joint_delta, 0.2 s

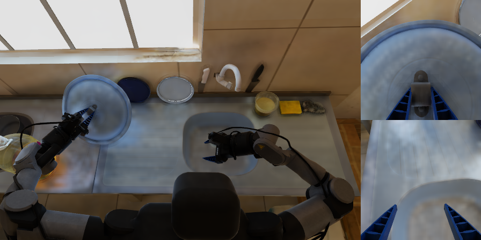R joints -44 -73 31 -121 74 -57 55, 342 -66 256, 10 74 -67, 99 -13 0, 68. L joints -47 107 -75 -82 41 -42 61, 494 459 329, 87 -42 -25, -49 -74 -47, 24. Camera -1 0 1213, 46 5 -89, 2 -100 -4

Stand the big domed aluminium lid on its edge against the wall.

R500500500500500500500501 L542468496513703475603476
